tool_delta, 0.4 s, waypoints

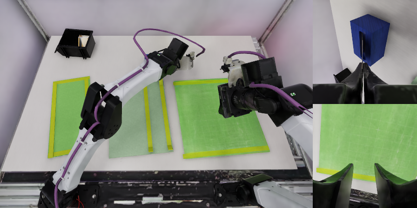R 237 539 260, -14 86 50, 96 0 28, 35. L 8 624 538, -2 67 74, 8 74 -67, 0. Camera 709, 1 89 45, 100 -1 0

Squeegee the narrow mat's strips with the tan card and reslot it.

R499500500500500501501 L498502510498500500499
